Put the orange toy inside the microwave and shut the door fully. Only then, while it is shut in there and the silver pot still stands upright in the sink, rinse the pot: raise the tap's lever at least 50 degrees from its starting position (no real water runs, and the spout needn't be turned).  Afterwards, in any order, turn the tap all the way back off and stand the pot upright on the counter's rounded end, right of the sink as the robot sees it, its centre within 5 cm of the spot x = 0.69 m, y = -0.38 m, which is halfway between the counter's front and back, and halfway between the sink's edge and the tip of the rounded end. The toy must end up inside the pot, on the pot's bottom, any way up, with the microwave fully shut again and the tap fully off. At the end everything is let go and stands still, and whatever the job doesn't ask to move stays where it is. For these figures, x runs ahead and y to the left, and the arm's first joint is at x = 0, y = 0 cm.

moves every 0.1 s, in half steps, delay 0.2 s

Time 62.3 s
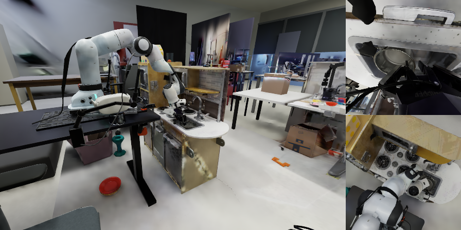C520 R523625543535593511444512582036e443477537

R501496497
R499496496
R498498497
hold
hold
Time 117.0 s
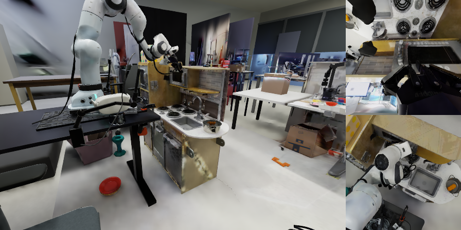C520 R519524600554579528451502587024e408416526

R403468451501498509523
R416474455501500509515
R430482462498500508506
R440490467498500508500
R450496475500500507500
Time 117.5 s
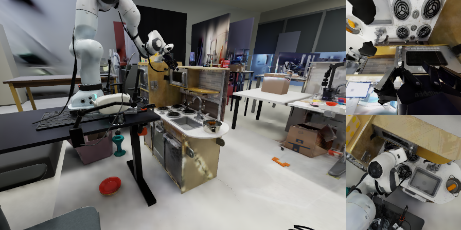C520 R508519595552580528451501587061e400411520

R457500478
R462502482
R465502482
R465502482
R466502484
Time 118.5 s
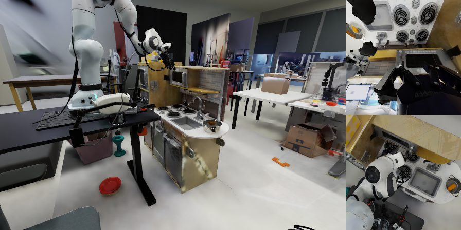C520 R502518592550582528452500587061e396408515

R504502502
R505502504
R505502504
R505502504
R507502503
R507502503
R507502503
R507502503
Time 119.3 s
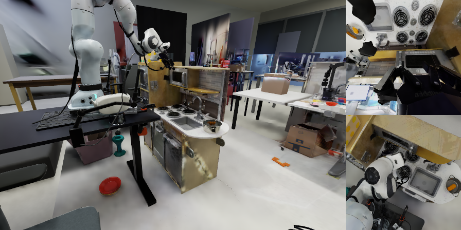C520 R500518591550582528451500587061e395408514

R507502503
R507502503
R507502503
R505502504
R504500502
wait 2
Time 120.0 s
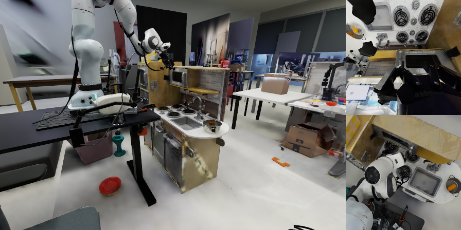C520 R501518592550582528451500587061e396408514

hold
hold
hold
hold
hold
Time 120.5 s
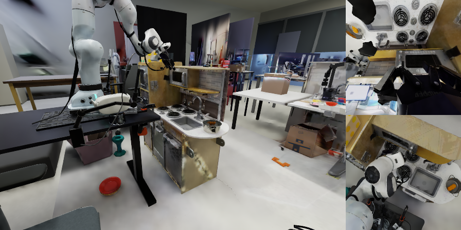C520 R501518592550582528451500587061e396408515

hold
hold
hold
hold
hold
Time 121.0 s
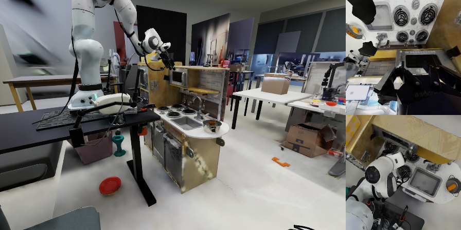C520 R501518592550582528451500587061e396408515

hold
hold
hold
hold
hold
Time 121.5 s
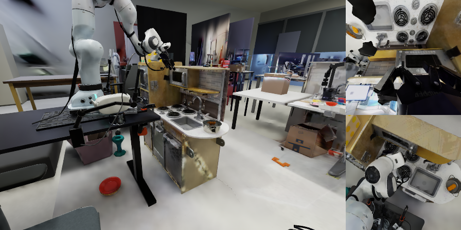C520 R501518592550582528451500587061e396408515

done
